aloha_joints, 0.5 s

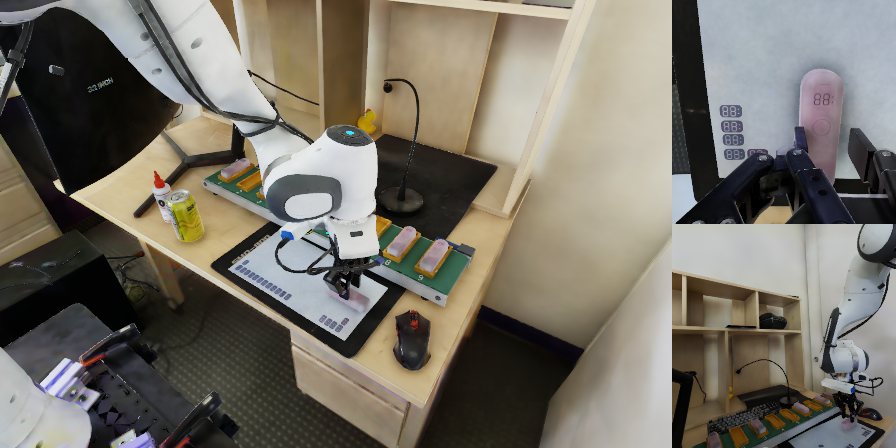R joints 9 30 -27 -127 29 153 49, 512 -192 39, 2 0 -100, 100 -2 2, 36. Camera 86 -468 632, 62 45 -64, 58 -81 -1
[0.150, 0.525, -0.465, -2.217, 0.510, 2.673, 0.854, 0.41]

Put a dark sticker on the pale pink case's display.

[0.043, 0.429, -0.377, -2.247, 0.314, 2.638, 0.184, 0.41]
